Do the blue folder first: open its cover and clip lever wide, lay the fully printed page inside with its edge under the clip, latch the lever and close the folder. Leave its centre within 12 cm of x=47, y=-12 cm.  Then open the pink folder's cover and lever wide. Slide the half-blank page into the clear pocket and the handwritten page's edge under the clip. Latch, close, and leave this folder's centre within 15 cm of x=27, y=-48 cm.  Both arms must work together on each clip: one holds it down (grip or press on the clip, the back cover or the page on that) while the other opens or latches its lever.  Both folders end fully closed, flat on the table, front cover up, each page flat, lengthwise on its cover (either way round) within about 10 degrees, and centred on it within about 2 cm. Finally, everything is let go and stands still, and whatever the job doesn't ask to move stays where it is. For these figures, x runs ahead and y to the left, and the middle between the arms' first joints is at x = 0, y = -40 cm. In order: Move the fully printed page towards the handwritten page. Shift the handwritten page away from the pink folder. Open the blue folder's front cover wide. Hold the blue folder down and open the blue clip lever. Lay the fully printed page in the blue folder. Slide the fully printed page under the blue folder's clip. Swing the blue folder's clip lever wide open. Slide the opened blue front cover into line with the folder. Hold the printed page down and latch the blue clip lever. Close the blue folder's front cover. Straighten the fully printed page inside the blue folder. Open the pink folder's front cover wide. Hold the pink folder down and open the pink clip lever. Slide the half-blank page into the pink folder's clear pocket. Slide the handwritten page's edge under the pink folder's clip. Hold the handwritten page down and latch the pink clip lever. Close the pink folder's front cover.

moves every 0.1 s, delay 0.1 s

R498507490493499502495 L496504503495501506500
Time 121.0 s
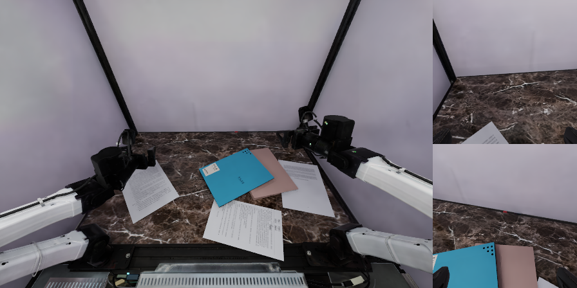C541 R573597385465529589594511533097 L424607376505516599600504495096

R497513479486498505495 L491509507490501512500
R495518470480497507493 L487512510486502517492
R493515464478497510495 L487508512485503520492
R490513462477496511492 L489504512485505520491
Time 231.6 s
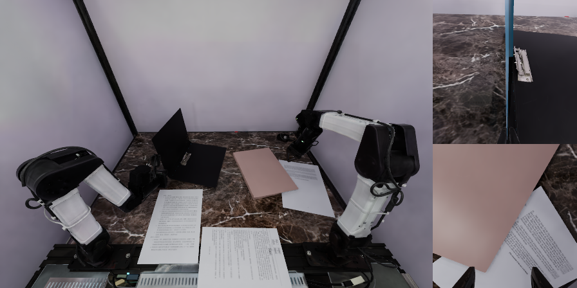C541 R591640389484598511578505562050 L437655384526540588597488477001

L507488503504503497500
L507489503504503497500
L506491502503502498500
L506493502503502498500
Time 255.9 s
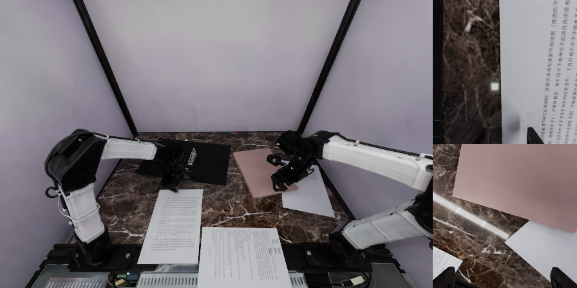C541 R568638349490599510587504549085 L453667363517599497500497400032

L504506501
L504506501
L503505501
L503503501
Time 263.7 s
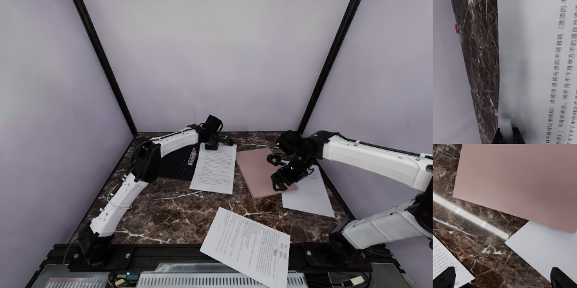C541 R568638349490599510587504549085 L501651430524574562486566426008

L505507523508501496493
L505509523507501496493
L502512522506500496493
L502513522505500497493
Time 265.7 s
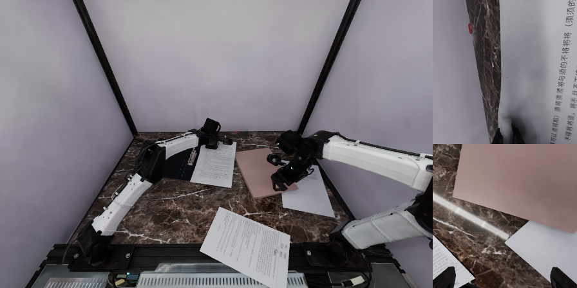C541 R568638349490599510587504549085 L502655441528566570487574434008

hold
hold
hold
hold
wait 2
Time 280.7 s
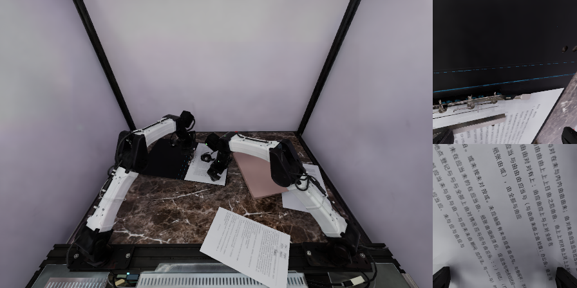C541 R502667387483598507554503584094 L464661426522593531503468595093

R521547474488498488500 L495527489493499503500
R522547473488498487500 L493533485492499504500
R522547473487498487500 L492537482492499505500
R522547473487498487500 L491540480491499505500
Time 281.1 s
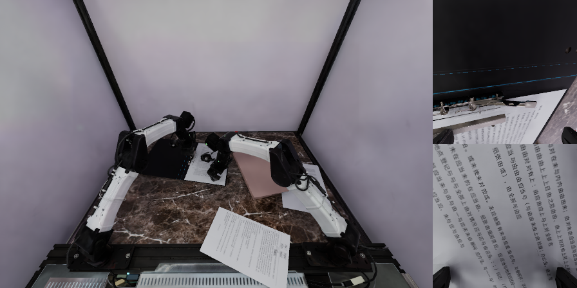C541 R502667387483598507554503584094 L464662426522593530503468595093

R522547473488498487500 L491538481491499505500
R521547474488498488500 L490540480490499506500
R521547474488498488500 L490541479490499507500
R522547473488498487500 L489542478489499507500
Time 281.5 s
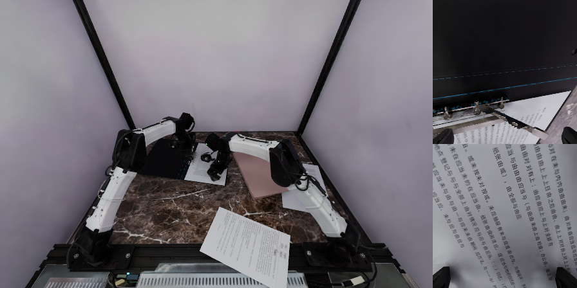C541 R502667387483598507554503584094 L464663425523592531503468595093

R522547473488498487500 L488544477489499507500
R522547473487498487500 L488546476488499508500
R522547473488498487500 L487547475488499508500
R522547473488498487500 L487547475487499508500
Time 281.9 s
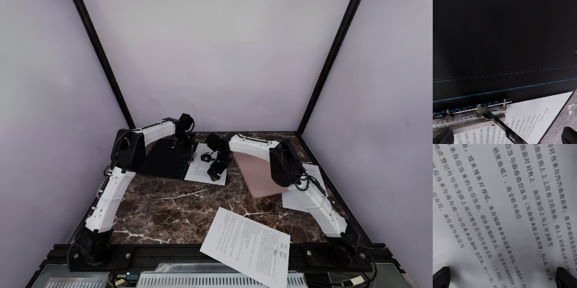C541 R502667387483598507554503584094 L464664424523592531503467594093

R522547474488498487500 L487547476487499508500
R522547473488498487500 L487546476487499508500
R522547473487498487500 L487546476487499508500
R522547473488498487500 L487546476487499508500
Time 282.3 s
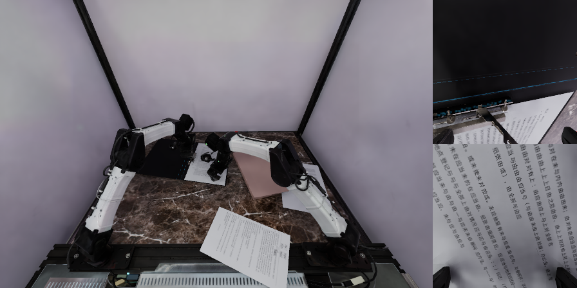C541 R502667387483598507554503584094 L464664424523592532503467594093

R522547473488498487500 L487546476487499508500
R522547474488498488500 L487546476487499509500
R522547473488498487500 L487545477487499508500
R522547473487498487500 L487546477487499508500
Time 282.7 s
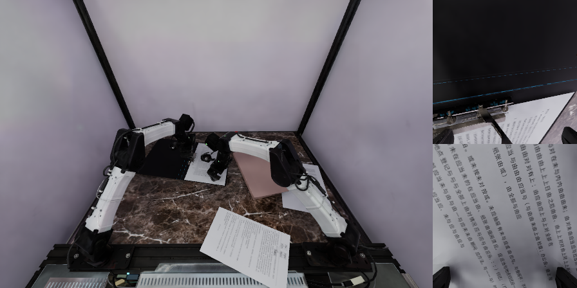C541 R502667387483598507554503584094 L464664424523592532503467594093

R522547473488498487500 L487545477487499508500
R522547473488498487500 L487546472487499508486
R522547473488498487500 L487547467486499508486
R522547473488498487500 L487547468487498508490
R522547473488498487500 L487545469487498508485
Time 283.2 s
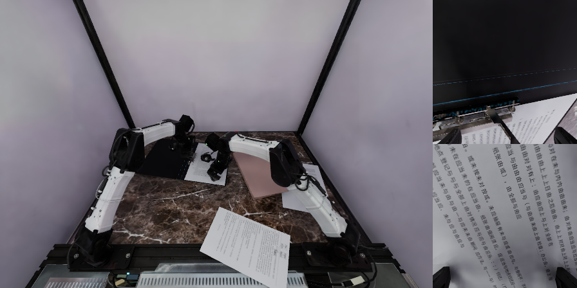C541 R502667387483598507554503584094 L464665423523592531503467594079

R522547473488498487500 L487546468487498508486
R522547473488498487500 L487545468487498508491
R522547473488498487500 L487544469487498508489
R523547473488498487500 L487544468487498508489
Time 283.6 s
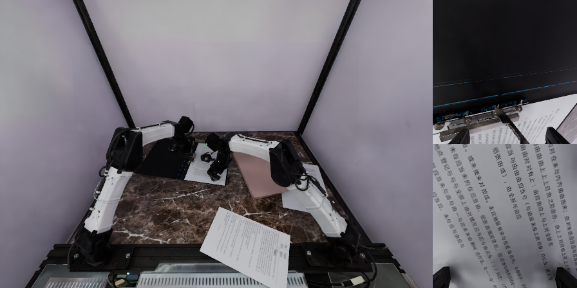C541 R502667387483598507554503584094 L464665421523592531503467594063

R522547473488498487500 L487544469486498508493
R522547473488498487500 L487543469487498508489
R522547473488498487500 L487543467486498508489
R522547473488498487500 L487543468486498508492
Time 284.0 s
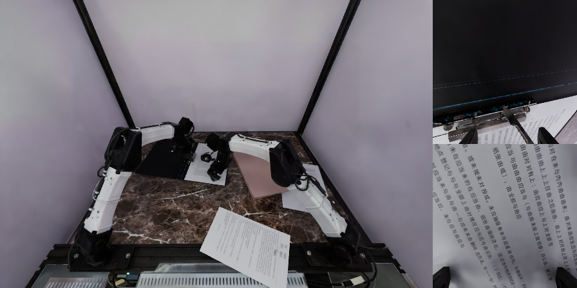C541 R502667387483598507554503584094 L463666419523592531504468595048

R522547473488498487500 L487541471487498508500
R522547473488498487500 L488541473487498508500
R522547473488498487500 L487541472487498508500
R522547473488498487500 L488540472486498508500
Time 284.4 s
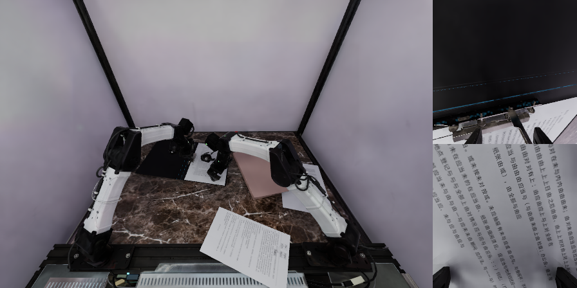C541 R502667387483598507554503584094 L463667418523592531503467594043

R522547473488498487500 L487541472486498508500
R522547473488498487500 L487540472486498508500
R522547473488498487500 L488540473486498508500
R522547473488498487500 L488540473486498508500
R522547473488498487500 L488540473486498508500
R522547473488498487500 L488540473486498508500
R522547473488498487500 L488531474488498507500
R522547473488498487500 L488522476490498506500
R522547473488498487500 L488513477491498505500
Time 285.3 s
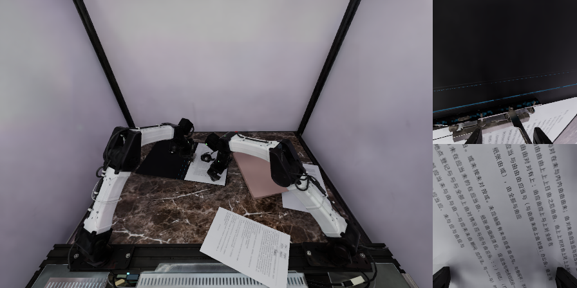C541 R502667387483598507554503584094 L463667418523592531503467594043

R523547473488498487500 L488505479492498504500
R522547473488498487500 L488496480493498503505
R522548473488498487500 L489488482494498502505
R522547473488498487500 L489482481495498502505
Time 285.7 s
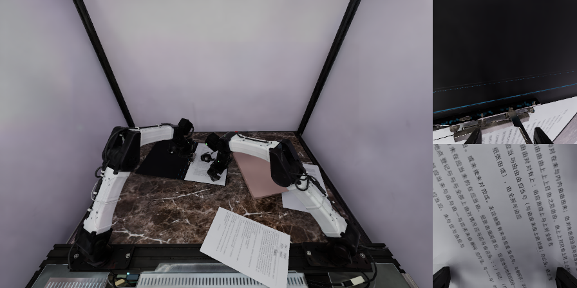C541 R502667387483598507553503584094 L463666418523592532503466594046

R523547473488498487500 L491477481497499502500
R523547473488499487500 L491477478497499504500
R523547473487499487500 L492477476498499506500
R524547474488500487500 L494479475498499507500
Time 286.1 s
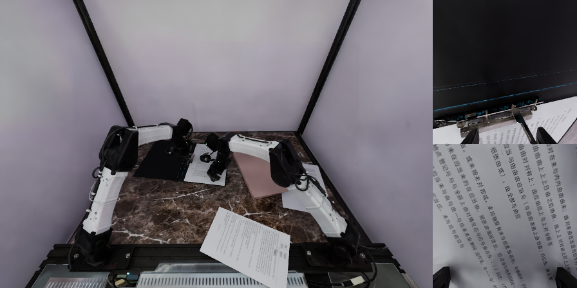C541 R501667387482598506551504586094 L460665414519593530504469595049

R525547475488501487500 L496482474498500507500
R525547476488501487500 L497485473497500506500
R525547475488501486500 L497487473496500504500
R526547475488501486500 L499486476496500502500
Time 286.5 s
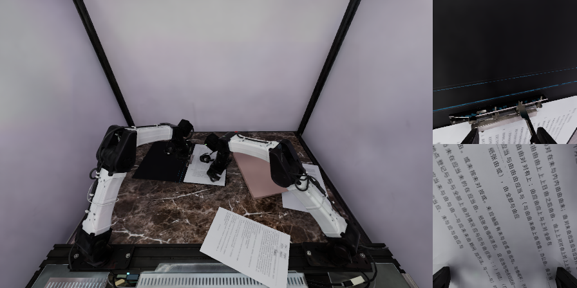C541 R501667386482598506551504586094 L458665411512594530506469595049

R526547476488501487500 L499488476496500502500
R526547476488501487500 L500490477496500502500
R526547476488501487500 L500491475496500502500
R526547476488501486500 L501493476496500502493
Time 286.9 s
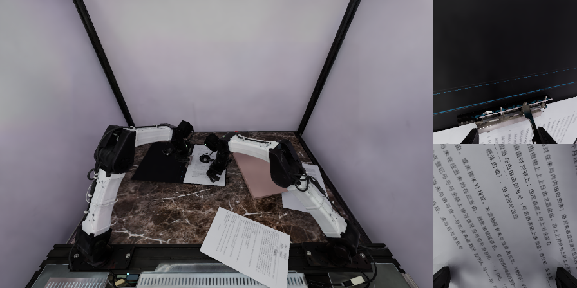C541 R500667386482598506551504586094 L457665409509595530507469595049

R527547476488501486500 L502495475496500502493
R527547477488502486500 L502497475495500502495
R527547477488502487500 L503498475495500501500
R527547477488502486500 L503497475494500500500
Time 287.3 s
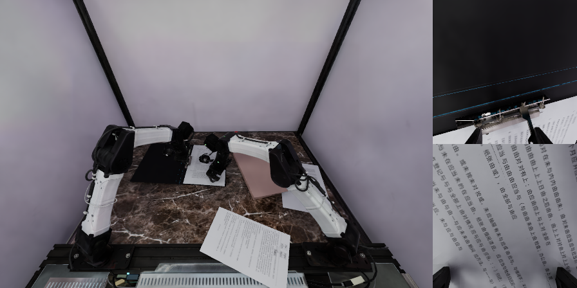C541 R500667386482598506550504586094 L456665408506594533507467594043

R527547477488502486500 L504497476493501500500
R527547477488502486500 L504497476493501500500
R527547477488502487500 L504497476492501500500
R526547478488502487500 L504497477492501500500
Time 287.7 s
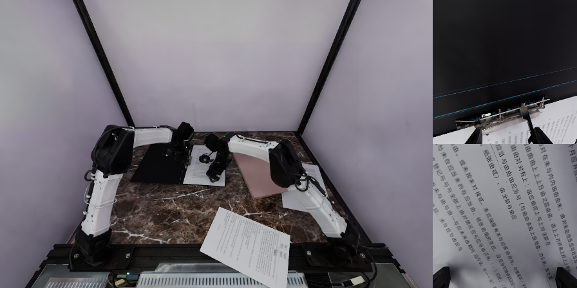C541 R500667386482598506550504586094 L456665408506594533507466594043

R526547477488502487500 L504497477493501500500
R526547477488502486500 L504497479493502499500
R526547478488502487500 L504498484495502499500
R525547480488502488500 L505498489496502498500
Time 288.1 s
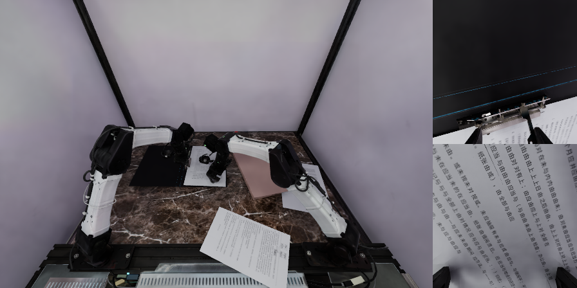C541 R500667385483598505550504587094 L456664404504595530507470595043

R524547480489502488500 L504499493497501498500
R524547481489502488500 L504499495498501498500
R524547482489502488500 L504499497
R524547482489502488500 L504499498
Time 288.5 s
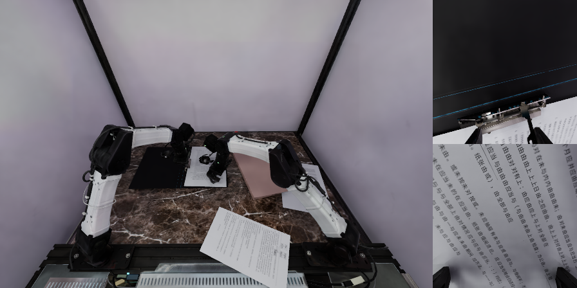C541 R501667384484599505550504587094 L456664402504596528507472596043

R524547482489502488500 L504499499
R523547482490502489500 L503500500
R523547483490502489500 L503500501
R523547483490502489500 L503500502
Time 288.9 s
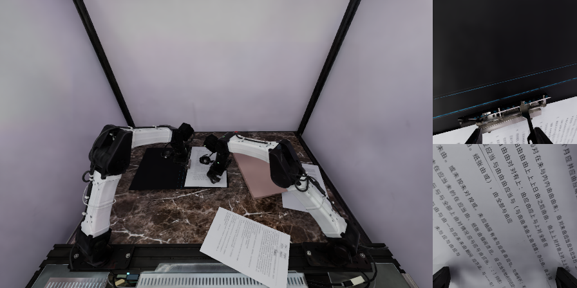C541 R501667384485599505550504587094 L456664401505596527507473596043

R522547483490502489500 L503500502
R522547483490502489500 L503500502
R522547483491502488500 L503500502
R522547483492502488500 L503499502
R522547483493503487500 L503500502
R522547483494503487500 L503500502
R523547484494503487500 L502496502503501499500
R524547485494503487500 L500494502505502499500
R524547485494503486500 L499490502507502499500
R524547485494503486500 L499487504508503499500
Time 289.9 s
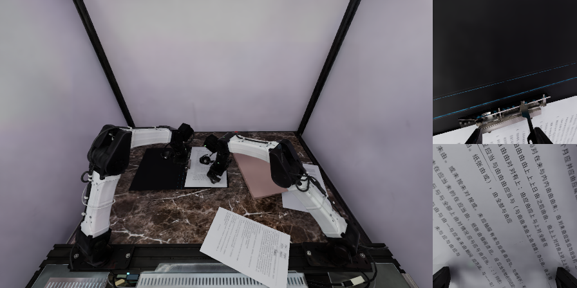C541 R501667384484599505550503587094 L456664401506596528507472596043

R524547486494503486500 L500487506508502500500
R525547487494504487500 L501484509510502500500
R525547488494504487500 L502481511512502499500
R525547488494504487500 L502481512512502499500
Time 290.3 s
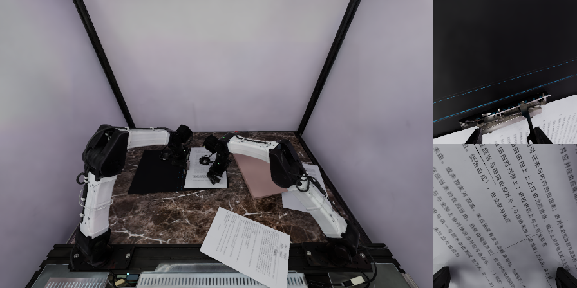C541 R501667383485599505549503587094 L455664398506596528508471596043

R524547488494504487500 L502478514513501500500
R524547489494504487500 L503475517515501499500
R524547489494504487500 L503474518515501499500
R524547489494504487500 L499479519513499500500
